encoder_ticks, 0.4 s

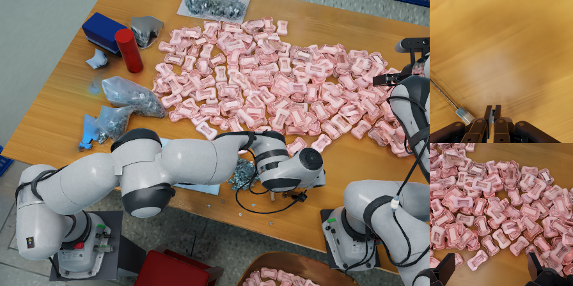R joints -5 -63 -6 -159 -1 123 -10, 348 -530 407, 47 1 -88, 1 -100 0, 90. L joints -79 52 -3 -74 4 126 -40, 119 -261 41, 1 0 -100, -68 -73 -1, 7. Camera -227 12 1225, 43 -1 -90, -3 -100 0
1990,1330,1980,241,2041,3446,1936,90,1150,2644,2010,1201,2093,3484,1590,7

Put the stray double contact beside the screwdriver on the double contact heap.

1990,1330,1980,241,2041,3446,1936,90,1216,2507,1995,1010,2094,3536,1709,0
